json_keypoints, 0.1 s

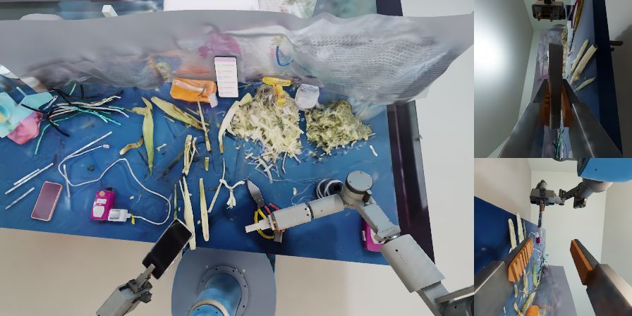R 327 -130 137, -35 94 0, 0 0 100, 42. L 188 155 79, 81 -59 6, 0 -9 -100, 9. Camera 339 -148 800, 27 10 -96, 8 -99 -9
{"right": {"points": [368.5, -242.1, 136.7, 327.0, -129.4, 106.0, 326.7, -129.7, 168.0]}, "left": {"points": [91.4, 225.2, 71.9, 188.5, 153.6, 64.3, 188.5, 156.3, 93.0]}}

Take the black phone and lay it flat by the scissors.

{"right": {"points": [368.5, -242.1, 136.8, 327.0, -129.5, 105.7, 326.7, -129.7, 168.4]}, "left": {"points": [128.3, 198.5, 94.1, 208.6, 108.8, 91.0, 208.8, 110.5, 110.9]}}
